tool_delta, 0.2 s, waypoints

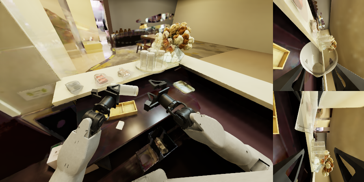R 73 284 343, -56 -1 83, 2 -100 0, 88. L -108 313 358, 29 9 95, 22 -98 3, 63. Base. Head -17 42. Camera 618, 0 67 75, 100 0 0

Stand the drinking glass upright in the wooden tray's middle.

R473499493502500498501 L504493494503498509460 B500500500
